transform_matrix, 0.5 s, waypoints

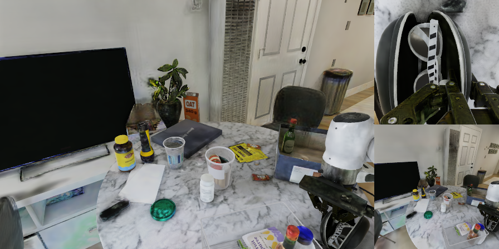R 277 -3 30, -10 2 -100, 98 -15 -10, 18. Camera 262 597 592, 65 -61 -44, -70 -72 -3
matrix: 0.147 0.984 -0.097 0.277 0.989 -0.146 0.021 -0.003 0.006 -0.099 -0.995 0.030; gripper: 0.018

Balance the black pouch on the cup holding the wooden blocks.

matrix: 0.143 0.985 -0.096 0.277 0.990 -0.142 0.013 -0.003 0.000 -0.097 -0.995 0.037; gripper: 0.000
